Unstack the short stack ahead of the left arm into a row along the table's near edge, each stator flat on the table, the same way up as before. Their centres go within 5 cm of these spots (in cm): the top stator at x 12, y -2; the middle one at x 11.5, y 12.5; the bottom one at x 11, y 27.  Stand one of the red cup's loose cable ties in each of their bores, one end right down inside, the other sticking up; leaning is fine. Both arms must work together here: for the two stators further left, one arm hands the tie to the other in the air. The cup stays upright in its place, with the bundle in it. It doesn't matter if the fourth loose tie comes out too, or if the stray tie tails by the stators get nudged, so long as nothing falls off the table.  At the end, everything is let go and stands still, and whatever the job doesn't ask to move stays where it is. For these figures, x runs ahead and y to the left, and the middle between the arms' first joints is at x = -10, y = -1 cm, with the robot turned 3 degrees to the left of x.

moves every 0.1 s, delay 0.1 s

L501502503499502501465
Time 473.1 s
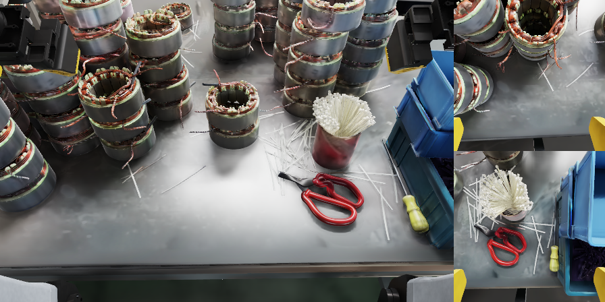C548 R567560341500589546600500499093 L432559344503588547600499497093

L502504505499505502465
L505509512497512504483
L507513519495518507500
L511518526493525509500
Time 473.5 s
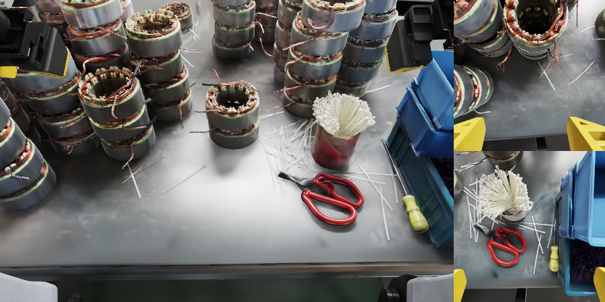C548 R567560341500589546600500499093 L432561345503590544600500492058

L513518531494530511500
L513514533495533512500
L513512533496534513500
L513512532496535513500
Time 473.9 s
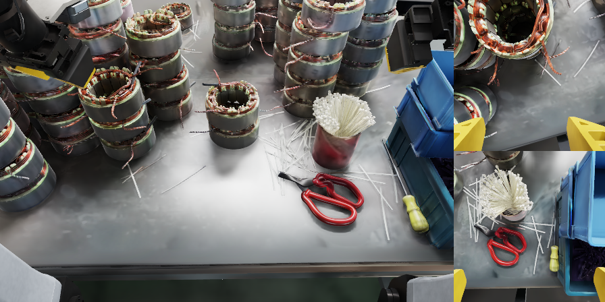C548 R567560341500589546600500499093 L436570355507594533593506464058

L513515530494535513500
L512516528493535512500
L512517525492534512500
L511515518491531511500
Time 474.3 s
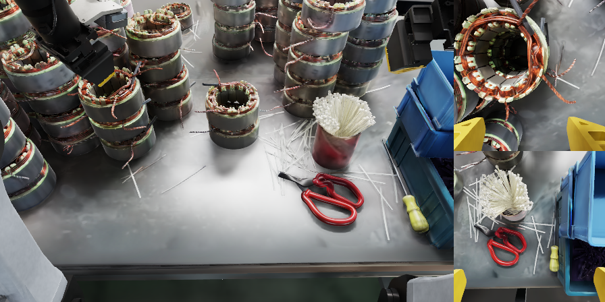C548 R567560341500589546600500499093 L440576367506596526575513435058

L510513512491527510500
L507508504493521507500
L504505498493515505500
L502502494494510503500
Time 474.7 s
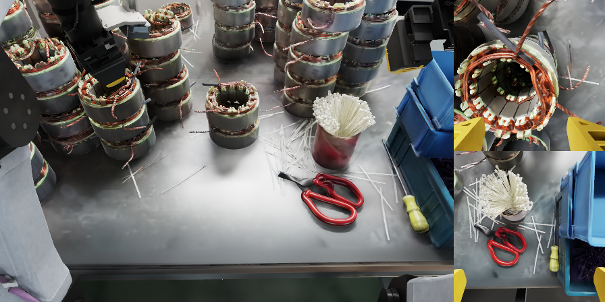C548 R567560341500589546600500499093 L442581375503598520556515419058

L502500493495506502500
L503500492495504501500
L503500491495503501500
L503500492496503501500
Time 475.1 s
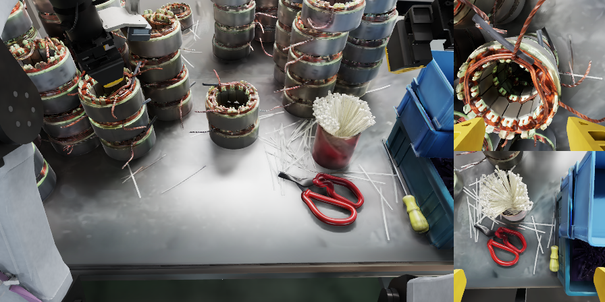C548 R567560341500589546600500499093 L442581375502598519552516416058

L503501492496503501500
L503501494496502500500
L501500496497501500500
L500501497
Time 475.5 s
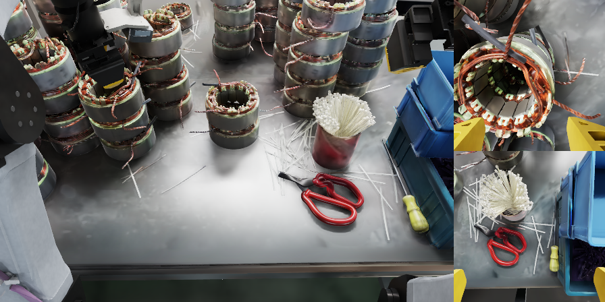C548 R567560341500589546600500499093 L443581374502599517550514415058

L500501497
hold
hold
hold
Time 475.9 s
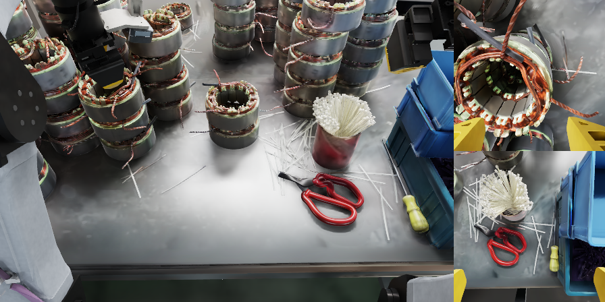C548 R567560341500589546600500499093 L443581373502599516550513414058

L501503499498500500500
L501506498496500500500
L502513496491500501500
L503520495486500502500
L503528496487500502500
L502531492488499502500
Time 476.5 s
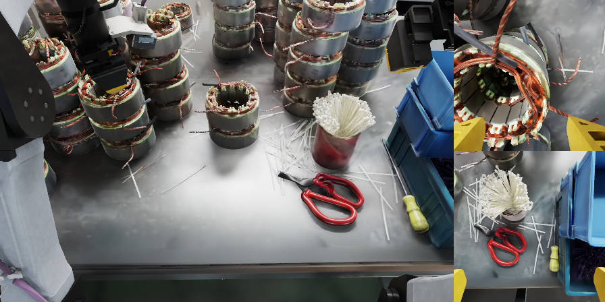C548 R567560341500589546600500499093 L444586373501600509549507413058

L500529488490499501500
L500521491493498501500
L500517498
L500514504
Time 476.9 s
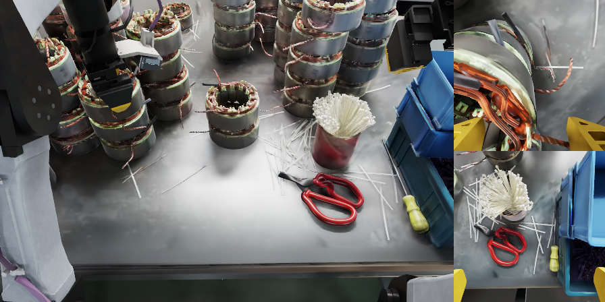C548 R567560341500589546600500499093 L444594370500600497548497412058

L500516504
L500512505503498501500
L500508506505498500500
L500504506505498500500
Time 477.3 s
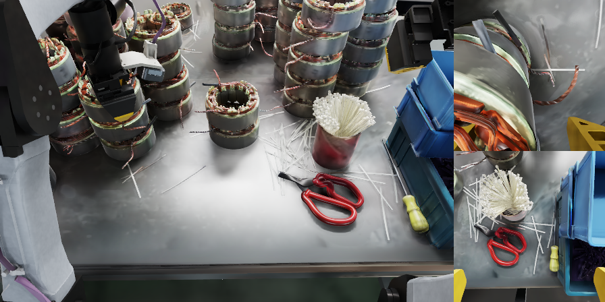C548 R567560341500589546600500499093 L444600369500600494548495412058

L500503506505498500500
L500501506505498500500
L500500504505498500500
L500498504505498500500
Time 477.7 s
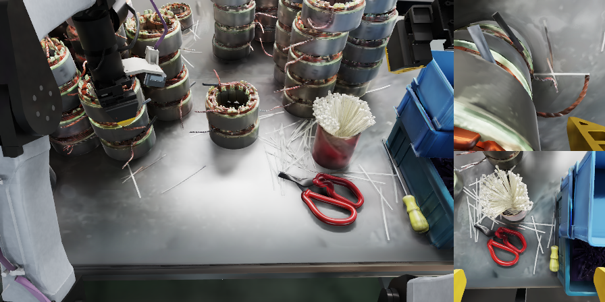C548 R567560341500589546600500499093 L444603370500600494548495412058

L500495504505498500500
L501493503505498500500
L501493502504498500500
L501493502504498500500
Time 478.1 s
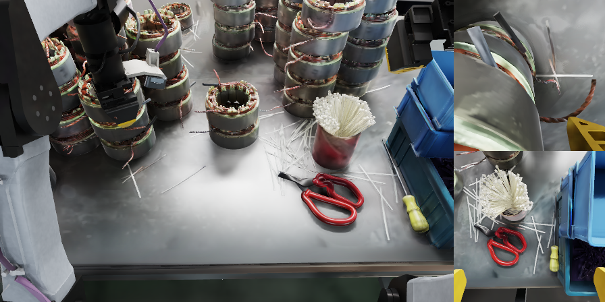C548 R567560341500589546600500499093 L444604370499600495548496412058

L501492501504498500500
L501492501503499500500
L500494501
L499497501
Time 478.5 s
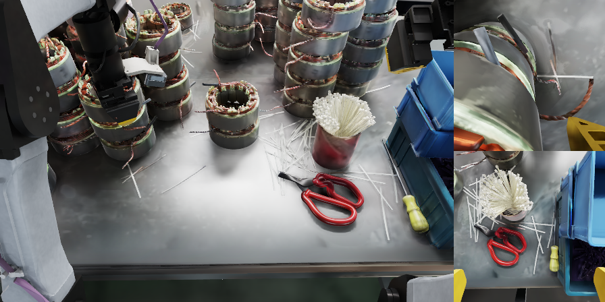C548 R567560341500589546600500499093 L444603370499600497549498413058

hold
hold
L499500501501500500460
L499499501501500500460
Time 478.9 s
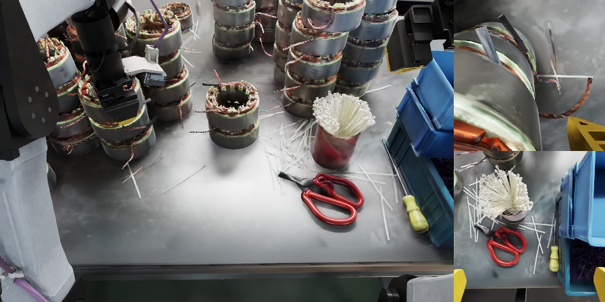C548 R567560341500589546600500499093 L444602371499600498550499413049

L501500499499500499462
L502500499499501499471
L502500499500501499471
L502500499500501499471
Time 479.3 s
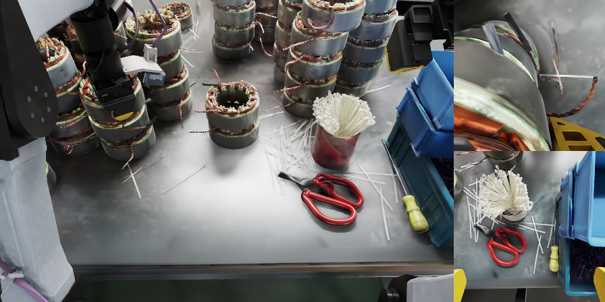C548 R567560341500589546600500499093 L443602371499600499550499413030

L502500499
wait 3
L502494499
L502489499
L501479499
L501470500
L499467505
L497466509505500502490
